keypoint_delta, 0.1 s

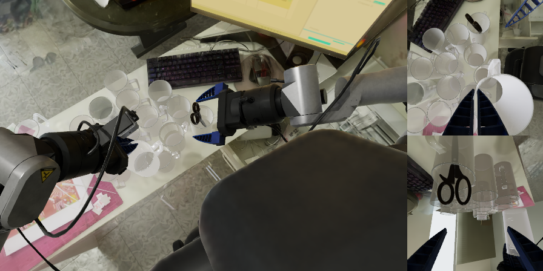R -16 658 224, -76 65 6, -8 0 -100, 101. L -182 618 137, 37 88 30, 63 0 -78, 4. Camera 889, 0 97 25, 100 0 0

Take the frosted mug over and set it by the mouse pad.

R472502483491504489512504479 L500500500497500503503500496
